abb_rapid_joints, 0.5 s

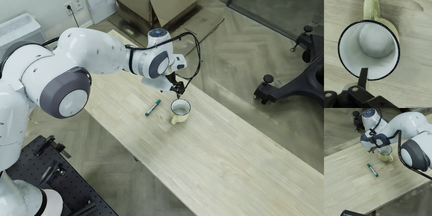R joints 0 41 0 -96 -16 138 2, 687 -38 147, 3 -18 -98, -16 97 -18, 88. Camera 196 -411 1038, 39 34 -86, 65 -76 0
MoveAbsJ [-0.3,40.6,-0.5,-95.7,-15.6,137.7,1.8], vmax, fine, tool0;
g_MoveTo 88.0;

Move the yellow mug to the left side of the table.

MoveAbsJ [-0.1,41.6,-0.7,-94.6,-15.5,137.7,1.5], vmax, fine, tool0;
